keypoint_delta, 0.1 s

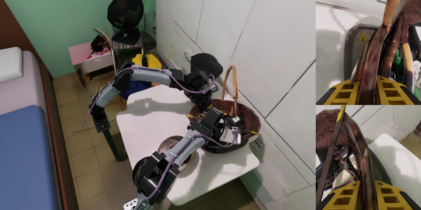R 313 778 383, 76 64 11, -16 35 -92, 13. L 265 790 582, 72 67 -15, 20 -42 -89, 15. Camera 959, 0 81 59, 100 0 0

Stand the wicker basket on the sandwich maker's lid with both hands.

R503534506492509492497499516 L502529506492511508498499481
